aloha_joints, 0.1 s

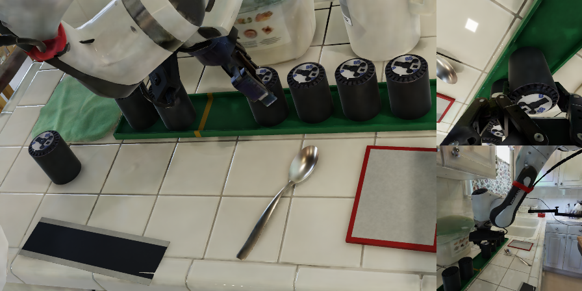R joints 31 46 -19 -101 -12 150 89, 670 114 68, 18 -30 -94, 86 50 0, 61. Camera 0 -202 708, 60 39 -70, 24 -92 -31
[0.548, 0.811, -0.326, -1.755, -0.209, 2.611, 1.549, 0.69]

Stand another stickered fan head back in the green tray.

[0.538, 0.815, -0.315, -1.747, -0.202, 2.611, 1.538, 0.23]
